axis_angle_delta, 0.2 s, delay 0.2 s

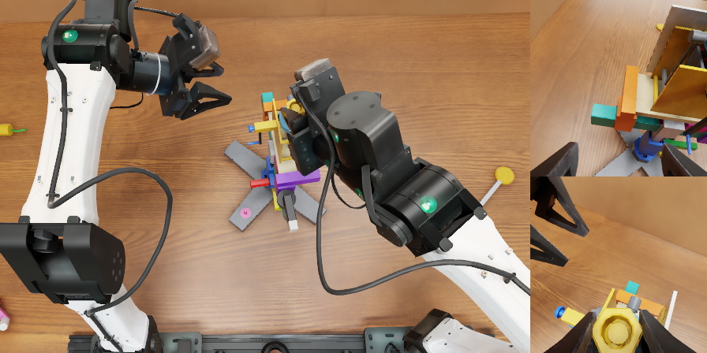R 324 -16 347, 74 45 -50, 52 -85 1, 29. L 394 98 300, 14 -83 -55, -97 -23 10, 54. Camera 21 36 913, 34 -1 -94, -2 -100 0

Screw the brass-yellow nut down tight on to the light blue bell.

right position: -0.1 -0.2 -0.3; rotation: 0.01 -0.01 -1.00 11.2; gripper: 0.0
left position: 0.0 0.0 0.0; rotation: -0.29 -0.94 -0.20 0.1; gripper: 5.3
